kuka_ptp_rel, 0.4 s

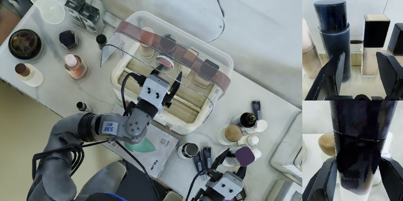R joints -4 -43 36 -22 34 -9 -43, 292 -160 92, 99 -2 -16, -2 -100 1, 47. L joints -44 36 -28 -31 -64 39 70, 366 92 201, 99 3 -17, 2 -100 -1, 40. Camera 164 17 863, 17 11 -98, 54 -84 0

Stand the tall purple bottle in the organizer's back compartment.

R: PTP_REL {A1 -0.29, A2 -3.28, A3 -2.06, A4 -8.00, A5 3.21, A6 5.09, A7 -3.51}
R: GRIP(36.3)
L: PTP_REL {A1 10.99, A2 9.24, A3 9.72, A4 -9.17, A5 -5.08, A6 -0.83, A7 -2.13}
L: GRIP(38.3)
